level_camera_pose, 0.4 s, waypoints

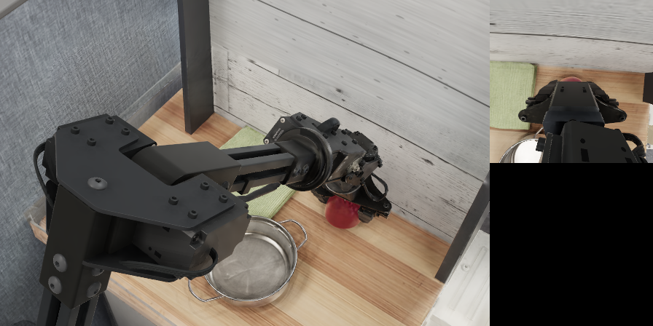R 110 584 385, 19 94 30, 85 -1 -53, 39. Camera 612, 0 80 60, 100 0 0
R527646346519594530585499447039

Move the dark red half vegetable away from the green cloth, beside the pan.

R527643345519594529585500447030
